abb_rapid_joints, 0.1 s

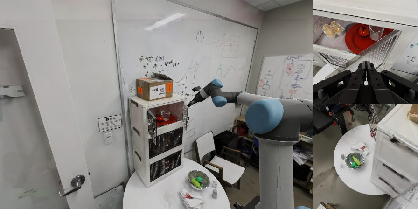R joints -208 -72 78 -130 -59 -36, 759 -109 775, 67 23 -71, 31 -95 -1, 1. Camera 33 616 1107, 83 -47 -31, -50 -87 -1
MoveAbsJ [-208.0,-72.2,77.6,-129.7,-59.3,-36.5], vmax, fine, tool0;
g_MoveTo 1.4;

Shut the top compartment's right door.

MoveAbsJ [-205.3,-72.0,77.5,-132.0,-62.1,-32.3], vmax, fine, tool0;
g_MoveTo 0.5;
